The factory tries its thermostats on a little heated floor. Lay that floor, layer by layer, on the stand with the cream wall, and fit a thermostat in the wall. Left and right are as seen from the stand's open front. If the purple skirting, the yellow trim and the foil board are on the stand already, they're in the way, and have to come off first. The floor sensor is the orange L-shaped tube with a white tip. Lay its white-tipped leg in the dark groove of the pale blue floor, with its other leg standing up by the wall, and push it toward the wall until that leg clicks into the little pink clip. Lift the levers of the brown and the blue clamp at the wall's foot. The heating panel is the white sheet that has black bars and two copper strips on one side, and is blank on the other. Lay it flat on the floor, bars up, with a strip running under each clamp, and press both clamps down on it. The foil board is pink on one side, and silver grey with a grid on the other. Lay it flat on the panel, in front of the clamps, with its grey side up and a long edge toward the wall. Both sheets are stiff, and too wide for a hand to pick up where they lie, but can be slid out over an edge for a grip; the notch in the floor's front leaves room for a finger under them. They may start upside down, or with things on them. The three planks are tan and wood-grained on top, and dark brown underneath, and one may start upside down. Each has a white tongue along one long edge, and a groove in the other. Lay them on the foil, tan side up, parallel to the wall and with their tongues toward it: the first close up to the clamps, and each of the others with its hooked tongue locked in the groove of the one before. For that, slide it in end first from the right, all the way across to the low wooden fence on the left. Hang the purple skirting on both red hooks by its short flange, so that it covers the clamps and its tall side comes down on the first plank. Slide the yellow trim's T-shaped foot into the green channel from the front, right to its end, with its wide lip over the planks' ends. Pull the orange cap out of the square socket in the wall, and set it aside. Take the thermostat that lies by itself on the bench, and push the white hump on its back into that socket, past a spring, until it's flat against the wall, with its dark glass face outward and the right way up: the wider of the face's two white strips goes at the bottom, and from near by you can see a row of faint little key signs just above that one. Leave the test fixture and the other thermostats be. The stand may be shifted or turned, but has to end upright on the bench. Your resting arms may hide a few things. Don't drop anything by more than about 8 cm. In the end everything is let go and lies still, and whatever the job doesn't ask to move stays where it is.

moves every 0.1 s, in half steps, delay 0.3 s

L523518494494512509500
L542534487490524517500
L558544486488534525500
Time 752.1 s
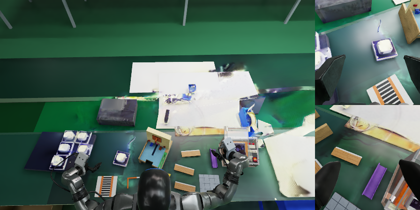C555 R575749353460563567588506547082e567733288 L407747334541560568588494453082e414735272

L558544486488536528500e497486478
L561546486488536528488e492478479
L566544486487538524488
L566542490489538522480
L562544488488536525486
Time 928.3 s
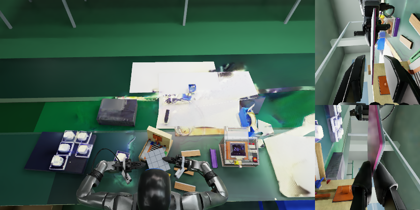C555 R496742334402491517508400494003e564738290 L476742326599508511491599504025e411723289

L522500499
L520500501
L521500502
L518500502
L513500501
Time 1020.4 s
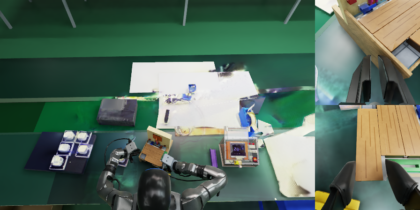C555 R494777338428561532540500592040e562726305 L465779357574558534542499409009e425742299

R501500502500500500510
hold
hold
hold
R508482494500502500493
R515462490500502500493
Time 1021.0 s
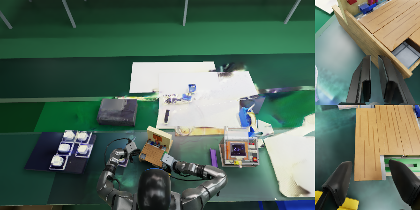C555 R494777339429562532541500591051e562725305 L465779357574558534542499409009e425742299

R521468481501502502500
R519486479
R518498480502502506500
R517500486
R515502487
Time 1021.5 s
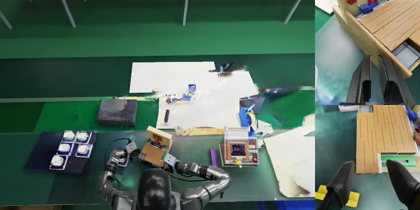C555 R498773337429562534542499591045e565721303 L465779357574558534542499409009e425742299

R514504485501500502500
R516506484
R516506484
R512504486500500500500
R506504488500500500460
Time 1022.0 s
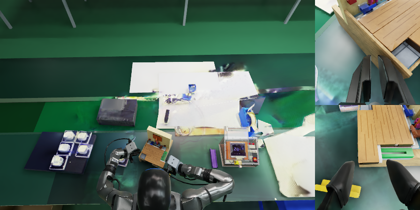C555 R501772335428559536544499590045e567720299 L465779357574558534542499409009e425742299

R503504490498500501460
R503506493497500500470
R504506495497500500491
R505508494
R505508494
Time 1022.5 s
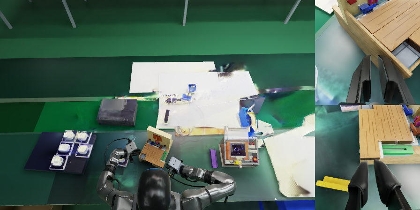C555 R502772333427558537544498590004e568719297 L465779357574558534542499409009e425742299

R504506495
R503504498
hold
hold
hold
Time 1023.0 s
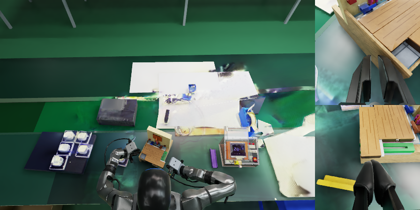C555 R503773333427558537544499590000e568719297 L465779357574558534542499409009e425742299

hold
R494514502
R488528504
R491524504
R498512504
R489502508
R474500511
R467500516
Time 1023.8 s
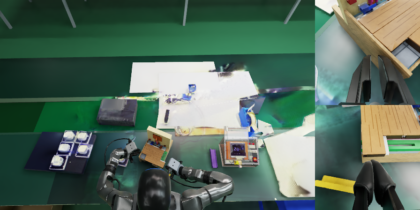C555 R502777333427559536544500590000e567722298 L465779357574558534542499409009e425742299

R469498519
R469498522
R469496522
R479496515
R486496512
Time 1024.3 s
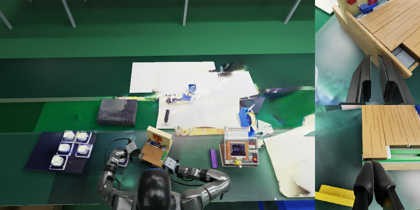C555 R496777335427559535543499590000e565725302 L465779357574558534542499409009e425742299

R486494512
R487492509
R491492509
R495494506
R495492506
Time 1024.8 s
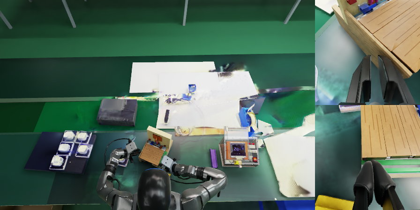C555 R493778337428559535544499590000e562727305 L465779357574558534542499409009e425742299

R504480499
R515468494
R511472495
R498482497
R493490500
R496492501
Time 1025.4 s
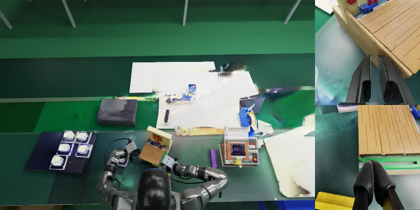C555 R495776337429560537545498589000e563725304 L465779357574558534542499409009e425742299

R496492501
R496494501
R497496502
hold
hold
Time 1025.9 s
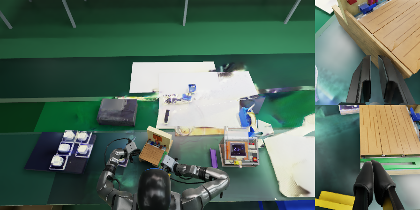C555 R495774336428559536544499590000e564724303 L465779357574558534542499409009e425742299

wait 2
R529504499502512499500 L488498501
R560508499503524500500 L478494503
R571508497504528502500 L472492505
R569504498505528504500 L474492508
R571506497504530502500 L483496507
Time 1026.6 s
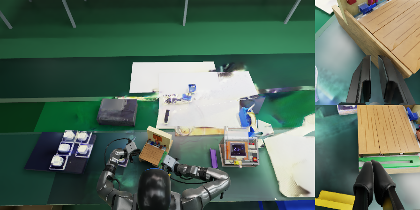C555 R498774336429559539548499588000e565723302 L464779357574558533541499409009e425742299

R570508495503528500500 L487496506
R570510495502528503514 L489498505
R578512497504530502508 L489498505
R577512495503530500500 L489498505
R579512494503530500504 L492498506
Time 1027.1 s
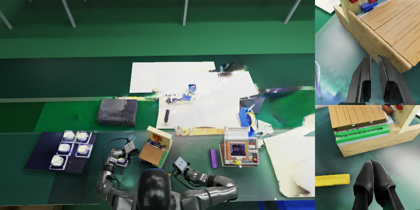C555 R514776336440557556567498574002e570718292 L462778357575558532540498409009e425741299

R581514494500532500506 L495498503
R580514493500532500500 L497498502
R583514493500532500507
R588516490500534500507
R586516491499532498500
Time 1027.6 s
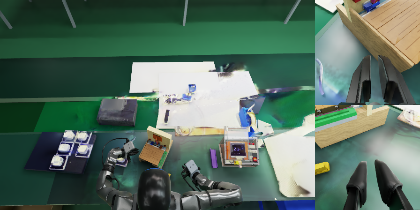C555 R530777336453554570582498557012e571715287 L461778357574558533541499409009e425741299

R586516491499534498507
R591516490499534498507
R586518486499532498500
R587518485497532500500
R586518484497532500500
